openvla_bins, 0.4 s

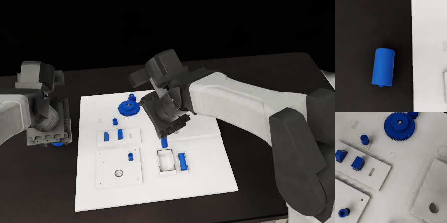R -11 57 802, -33 24 91, 81 -42 40, 14. L -268 76 801, -12 18 98, 99 -9 14, 45. Camera 706, 0 -70 -71

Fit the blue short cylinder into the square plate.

84 158 101 119 109 103 0 114 124 130 127 128 128 159
